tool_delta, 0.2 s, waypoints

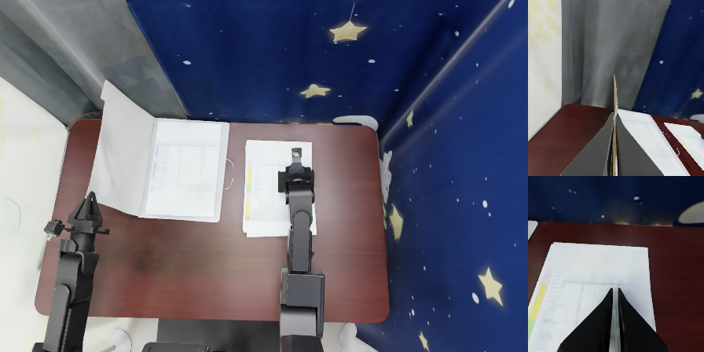R 89 1043 320, -3 73 68, 100 0 3, 7. L -428 874 197, 9 -7 99, 96 -24 -11, 2. Camera 1078, 0 96 27, 100 0 0

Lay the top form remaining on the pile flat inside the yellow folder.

R494503505500498500493 L500500500500500500498
